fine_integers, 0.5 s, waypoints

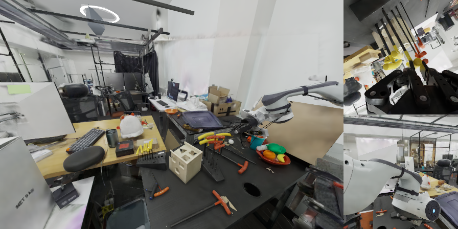R 525 -121 230, 33 87 -38, -73 49 47, 15. Camera 324 529 564, 71 -61 -35, -65 -76 1
52451,-12052,23014,-7066,20243,11012,1496

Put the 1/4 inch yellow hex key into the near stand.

55210,-5541,22062,-7295,20049,11174,0
